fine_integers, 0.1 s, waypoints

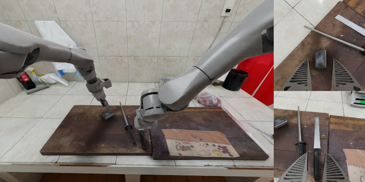R 472 -7 136, 47 4 -88, 9 -100 0, 52. L 650 241 121, 14 -16 -98, -74 -67 0, 74. Base. Camera 54 28 643, 84 0 -54, 0 -100 0
47182,-710,13578,-30241,-1388,-7600,5239,64981,24135,12071,27773,-12385,2939,7419,0,0,0

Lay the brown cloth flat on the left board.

47218,-767,13551,-30300,-1373,-7511,5330,64986,24136,12071,27799,-12356,2875,7307,0,-1,7
